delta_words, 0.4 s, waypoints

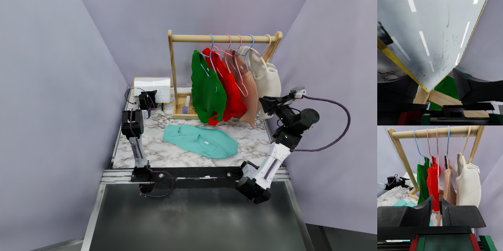R 358 517 440, -41 -10 91, 91 2 42, 20. L -264 865 755, 2 34 94, 1 -94 34, 89. Camera 952, 0 87 49, 100 0 0

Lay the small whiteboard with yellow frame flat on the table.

R right 0 open 1 L up 39 near 23 tipaway 21 tipright 1 close 1
